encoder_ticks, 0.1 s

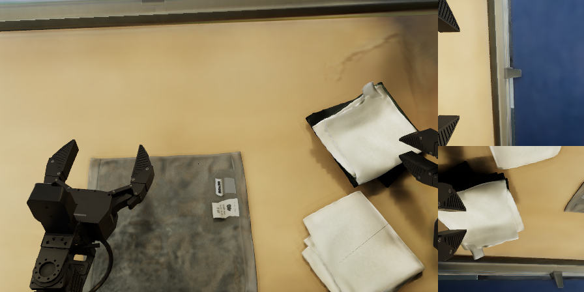R joints 0 -104 34 -142 -7 25 -1, 430 -270 135, 71 29 -64, 64 12 76, 27. L joints 23 11 8 -134 12 31 -7, 479 230 132, 95 -15 -26, -15 -99 2, 108. Camera 153 67 790, 42 -3 -91, -6 -100 0
2050,860,2438,436,1967,2335,2034,27,2310,2169,2136,522,2181,2395,1963,108

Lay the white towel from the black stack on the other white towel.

2060,818,2453,454,2005,2277,2038,27,2310,2169,2136,522,2181,2395,1963,108
